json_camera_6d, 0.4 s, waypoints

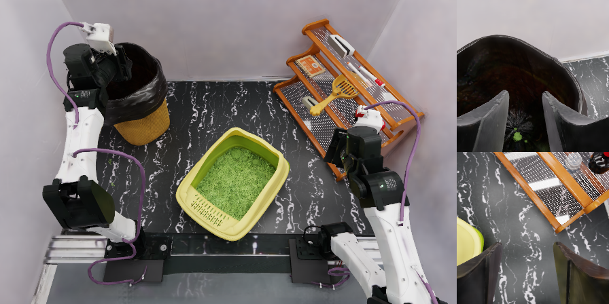R 322 -7 791, 19 -45 87, 97 19 -12, 55. L -316 -273 836, 16 -75 65, 99 14 -8, 38. Camera 956, -1 -50 -86
{"right": {"position": [0.322, -0.007, 0.791], "rotation": [0.115, -0.871, -0.478, 0.974, 0.193, -0.118], "gripper": 0.055}, "left": {"position": [-0.316, -0.273, 0.836], "rotation": [0.033, -0.649, -0.760, 0.987, 0.142, -0.078], "gripper": 0.038}}

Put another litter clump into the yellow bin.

{"right": {"position": [0.322, -0.007, 0.791], "rotation": [0.108, -0.872, -0.478, 0.975, 0.187, -0.121], "gripper": 0.056}, "left": {"position": [-0.175, -0.186, 0.807], "rotation": [0.134, -0.680, -0.721, 0.865, 0.435, -0.249], "gripper": 0.045}}
